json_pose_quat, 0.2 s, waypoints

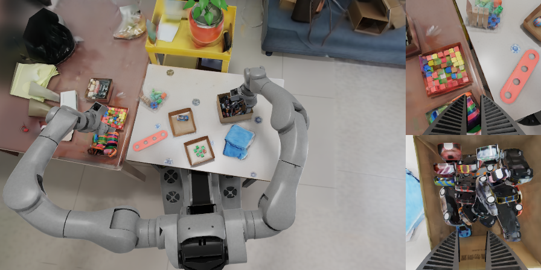R 587 -283 48, -1 -5 -100, 100 3 -1, 47. L 488 416 151, 21 -14 -97, -54 -84 0, 22. Camera 31 -15 1329, 31 -1 -95, -8 -100 -1
{"right": {"position": [0.587, -0.283, 0.048], "rotation": [0.015, 0.694, 0.719, -0.022], "gripper": 0.047}, "left": {"position": [0.488, 0.416, 0.151], "rotation": [0.036, 0.952, -0.277, 0.123], "gripper": 0.022}}

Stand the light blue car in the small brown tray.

{"right": {"position": [0.586, -0.281, 0.046], "rotation": [0.006, 0.688, 0.725, -0.031]}}
